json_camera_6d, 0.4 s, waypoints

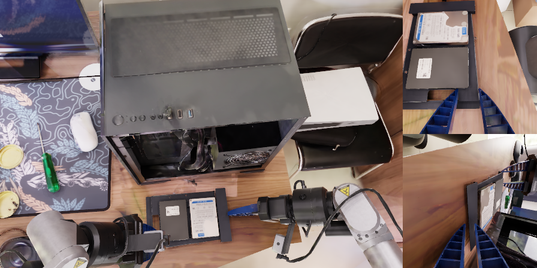R 86 206 825, -87 21 45, -49 -30 -82, 14. L -116 271 785, 51 26 82, 10 93 -36, 33. Camera 855, 4 -36 -93
{"right": {"position": [0.086, 0.206, 0.825], "rotation": [0.037, 0.931, -0.362, -0.493, -0.298, -0.817], "gripper": 0.014}, "left": {"position": [-0.116, 0.271, 0.785], "rotation": [0.854, -0.266, -0.447, 0.102, 0.928, -0.359], "gripper": 0.033}}

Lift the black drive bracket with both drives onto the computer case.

{"right": {"position": [0.073, 0.207, 0.826], "rotation": [0.038, 0.931, -0.364, -0.497, -0.298, -0.815], "gripper": 0.015}, "left": {"position": [-0.117, 0.271, 0.785], "rotation": [0.849, -0.277, -0.450, 0.115, 0.928, -0.355], "gripper": 0.020}}
